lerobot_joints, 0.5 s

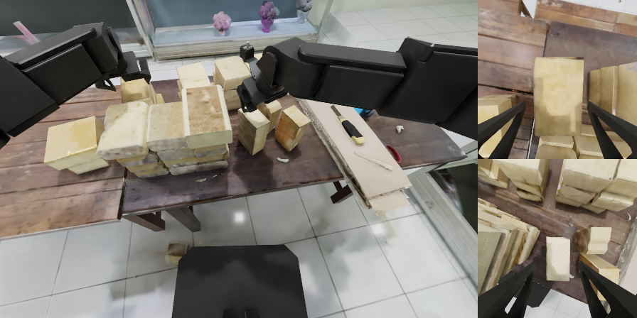R joints -71 25 87 -97 -74 -40 65, 601 -37 191, 31 20 -93, 54 -84 0, 69. L joints 63 -38 -67 68 72 45 -64, 713 343 167, 35 12 -93, 32 -95 0, 98. Torso joints 59. Base. Camera 215 25 545, 51 -3 -86, -2 -100 2
{"right_j1.pos": -70.6, "right_j2.pos": 24.5, "right_j3.pos": 86.9, "right_j4.pos": -97.2, "right_j5.pos": -74.4, "right_j6.pos": -39.9, "right_j7.pos": 64.5, "right_grip.pos": 69, "left_j1.pos": 62.9, "left_j2.pos": -37.7, "left_j3.pos": -67.2, "left_j4.pos": 68.1, "left_j5.pos": 71.6, "left_j6.pos": 45.2, "left_j7.pos": -64.0, "left_grip.pos": 98, "t1.pos": 59.4, "forward.pos": 0.0, "left.pos": 0.0, "turn_left.pos": 0.0}

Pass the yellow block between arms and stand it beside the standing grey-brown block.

{"right_j1.pos": -70.7, "right_j2.pos": 24.5, "right_j3.pos": 86.9, "right_j4.pos": -97.4, "right_j5.pos": -74.4, "right_j6.pos": -39.9, "right_j7.pos": 64.6, "right_grip.pos": 70, "left_j1.pos": 61.5, "left_j2.pos": -37.3, "left_j3.pos": -66.9, "left_j4.pos": 67.1, "left_j5.pos": 71.9, "left_j6.pos": 44.6, "left_j7.pos": -62.7, "left_grip.pos": 100, "t1.pos": 59.4, "forward.pos": 0.0, "left.pos": 0.0, "turn_left.pos": 0.0}
